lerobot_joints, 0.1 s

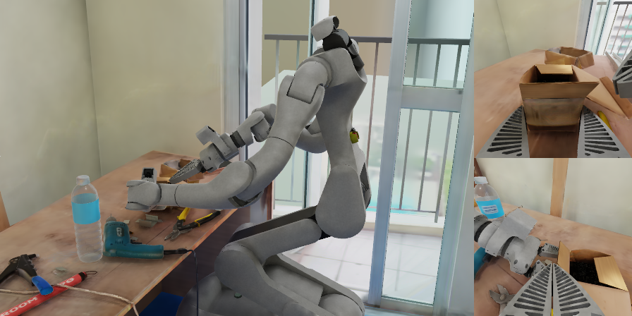R joints -69 -19 -45 -139 49 -60 -54, 314 103 135, 76 38 -53, 45 -89 1, 0. L joints 55 43 26 -79 -21 3 -62, 386 81 40, 24 -85 -46, -96 -27 0, 101. Base. Camera -422 1683 845, 29 -89 -34, -95 -31 0
{"right_j1.pos": -68.7, "right_j2.pos": -19.4, "right_j3.pos": -45.0, "right_j4.pos": -139.4, "right_j5.pos": 49.1, "right_j6.pos": -59.5, "right_j7.pos": -54.2, "right_grip.pos": 0, "left_j1.pos": 54.8, "left_j2.pos": 42.8, "left_j3.pos": 25.7, "left_j4.pos": -79.3, "left_j5.pos": -21.2, "left_j6.pos": 2.7, "left_j7.pos": -61.5, "left_grip.pos": 84, "forward.pos": 0.0, "left.pos": 0.0, "turn_left.pos": 0.0}

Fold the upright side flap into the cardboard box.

{"right_j1.pos": -66.5, "right_j2.pos": -16.5, "right_j3.pos": -45.3, "right_j4.pos": -134.9, "right_j5.pos": 48.3, "right_j6.pos": -59.6, "right_j7.pos": -52.5, "right_grip.pos": 0, "left_j1.pos": 54.8, "left_j2.pos": 42.8, "left_j3.pos": 25.7, "left_j4.pos": -79.3, "left_j5.pos": -21.2, "left_j6.pos": 2.7, "left_j7.pos": -61.5, "left_grip.pos": 80, "forward.pos": 0.0, "left.pos": -0.1, "turn_left.pos": 0.0}
